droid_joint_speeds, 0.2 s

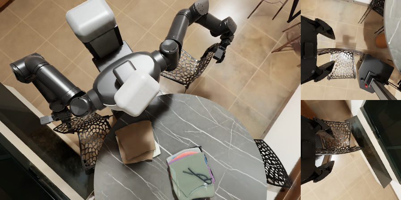R joints 97 -14 -30 -130 -121 -10 -35, -141 -514 35, -5 -31 -95, -97 23 -2, 90. L joints 70 51 51 -75 -5 -24 -63, 49 667 46, 7 -16 -98, -89 -45 1, 90. Camera 240 -35 1203, -15 10 -98, 55 84 0

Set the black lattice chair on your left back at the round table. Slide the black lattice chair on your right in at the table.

[0.02, -0.38, 0.19, 0.19, -0.05, -0.20, 0.25, 0.05, -0.26, 0.17, -0.29, 0.73, 0.23, -0.59, 0.00, 0.05]
